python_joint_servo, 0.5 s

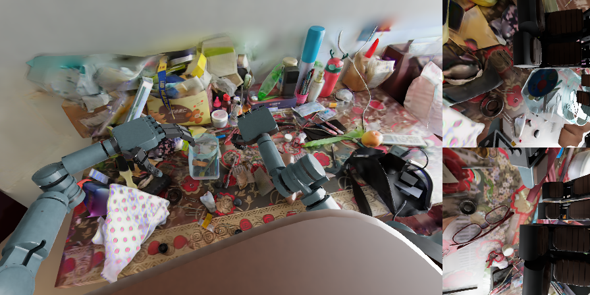R joints 113 -87 -104 -90 -45 29 23, 521 -304 77, 9 -31 -95, -84 48 -24, 9, tips -72 -83 98, -71 -105 107, -46 -108 101, -14 -81 61, 5 -92 54. L joints -128 -103 -101 37 -78 -73 -76, 475 -5 129, -14 -12 -98, 58 -81 2, 118, tips -78 57 118, -105 187 105, -83 204 99, -12 82 61, 8 92 53. Torso joints 78. Base. Head -22 49. Camera 58 -22 627, 61 -23 -76, -35 -94 0
right.servo_j([1.968, -1.525, -1.810, -1.562, -0.792, 0.499, 0.398])
right.gripper.move(0.009)
right.move_thumb(-0.072, -0.083, 0.098)
right.move_index(-0.071, -0.105, 0.107)
right.move_middle(-0.046, -0.108, 0.101)
right.move_ring(-0.014, -0.081, 0.061)
right.move_little(0.005, -0.092, 0.054)
left.servo_j([-2.233, -1.799, -1.762, 0.641, -1.362, -1.267, -1.321])
left.gripper.move(0.118)
left.move_thumb(-0.078, 0.057, 0.118)
left.move_index(-0.105, 0.187, 0.105)
left.move_middle(-0.083, 0.204, 0.099)
left.move_ring(-0.012, 0.082, 0.061)
left.move_little(0.008, 0.092, 0.053)
torso.move(0.078)
base.move(0.000, 0.000, 0.000)
head.move(-0.383, 0.854)

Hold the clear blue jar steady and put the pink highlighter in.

right.servo_j([1.975, -1.520, -1.811, -1.574, -0.766, 0.511, 0.375])
right.gripper.move(0.008)
right.move_index(-0.071, -0.105, 0.108)
right.move_middle(-0.046, -0.108, 0.102)
right.move_little(0.005, -0.092, 0.053)
left.gripper.move(0.116)
left.move_index(-0.105, 0.186, 0.106)
left.move_middle(-0.082, 0.203, 0.099)
head.move(-0.381, 0.854)
